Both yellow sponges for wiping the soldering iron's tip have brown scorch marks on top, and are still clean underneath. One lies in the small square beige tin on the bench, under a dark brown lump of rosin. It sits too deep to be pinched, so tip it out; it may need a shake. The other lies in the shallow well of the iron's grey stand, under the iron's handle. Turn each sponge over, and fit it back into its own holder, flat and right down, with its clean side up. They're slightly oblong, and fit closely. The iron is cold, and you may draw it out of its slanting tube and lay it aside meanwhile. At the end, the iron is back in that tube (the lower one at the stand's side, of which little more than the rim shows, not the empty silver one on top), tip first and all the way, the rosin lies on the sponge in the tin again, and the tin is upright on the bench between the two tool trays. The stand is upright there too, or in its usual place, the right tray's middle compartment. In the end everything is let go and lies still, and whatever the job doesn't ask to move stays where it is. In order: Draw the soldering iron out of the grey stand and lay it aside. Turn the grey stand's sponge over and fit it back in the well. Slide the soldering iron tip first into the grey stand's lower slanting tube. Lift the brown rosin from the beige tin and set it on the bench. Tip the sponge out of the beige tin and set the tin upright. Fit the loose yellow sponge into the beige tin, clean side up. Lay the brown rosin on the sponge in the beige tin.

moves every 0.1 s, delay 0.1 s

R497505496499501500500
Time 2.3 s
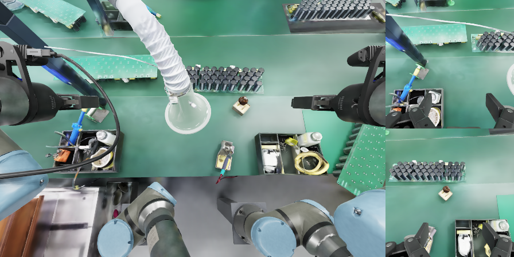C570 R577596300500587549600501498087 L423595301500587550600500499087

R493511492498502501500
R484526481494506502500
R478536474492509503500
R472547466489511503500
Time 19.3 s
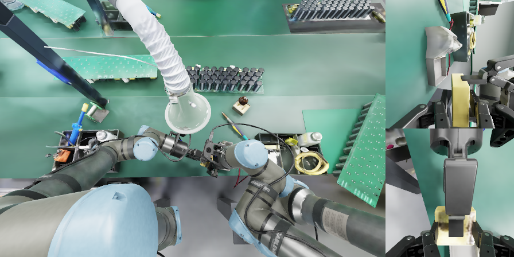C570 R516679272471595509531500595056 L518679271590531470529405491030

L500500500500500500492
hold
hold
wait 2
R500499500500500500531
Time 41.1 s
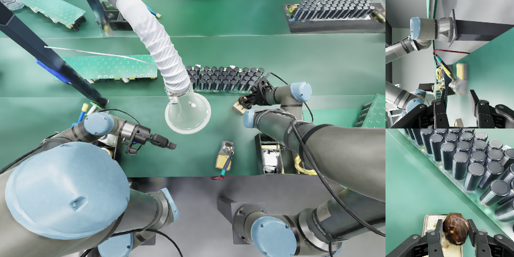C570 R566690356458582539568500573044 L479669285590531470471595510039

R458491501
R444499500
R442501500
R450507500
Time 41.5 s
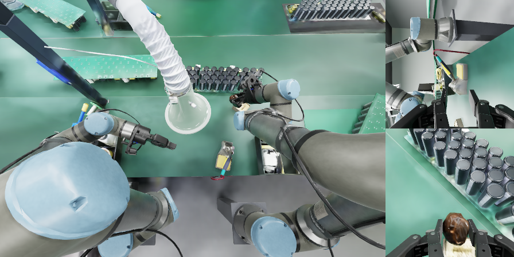C570 R551687357458582539568500573044 L479669285590531470471595510039

R461512500
R481519500
R492523500
R500523500
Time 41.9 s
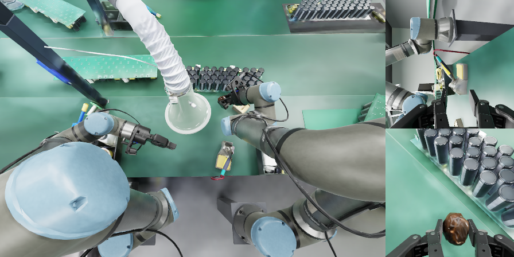C570 R538693357458582539568500573044 L479669285590531470471595510039

R500520500
R500511500500500500524
R500505500500500500524
R501501499500500500524
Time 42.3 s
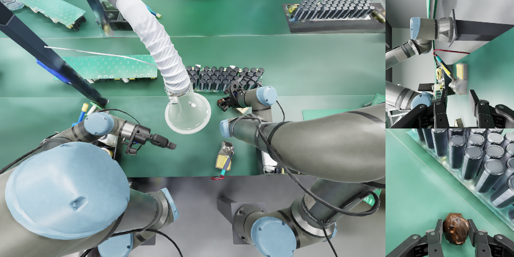C570 R538698357458582539568500573048 L479669285590531470471595510039

R501501499500500500517
R500500500500500500505
hold
hold
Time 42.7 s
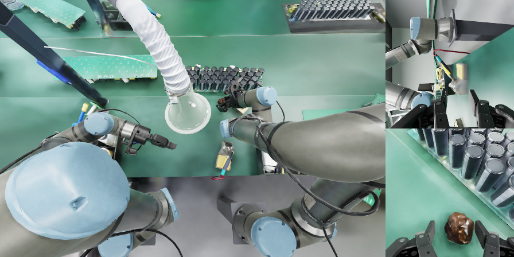C570 R538698357458582539568500573068 L479669285590531470471595510039

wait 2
R502492498500500500519
R504485496500500500519
R510471492501500500518
R515464489501500501505
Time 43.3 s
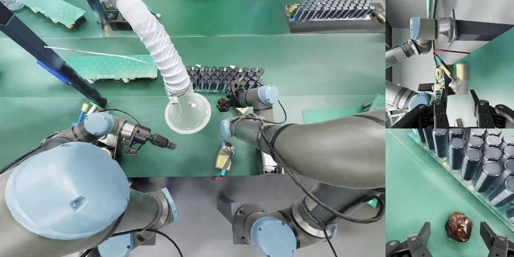C570 R539695356458582539568500573084 L479669285590531470471595510039

R532470483504500504500
R546482479506500506500
R559493475508500508500
R560494474509500509500
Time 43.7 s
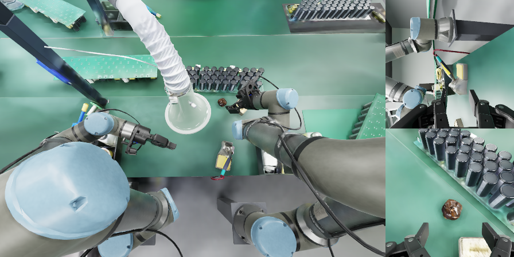C570 R552686350454578543568500573087 L479669285590531470471595510039

R560496474509500509500
R558497475508501509500
R543497482506501506500
R530498487504500505500
